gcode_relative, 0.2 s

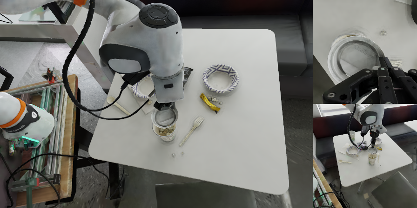R 583 -84 173, -4 -3 -100, 75 66 -4, 3. Camera 587 -370 733, -8 47 -88, 97 -14 -17

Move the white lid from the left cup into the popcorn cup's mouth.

G91 G1 X-1.3 Y-7.4 Z-4.0 A-0.1 B-0.2 C-0.2 S0.3
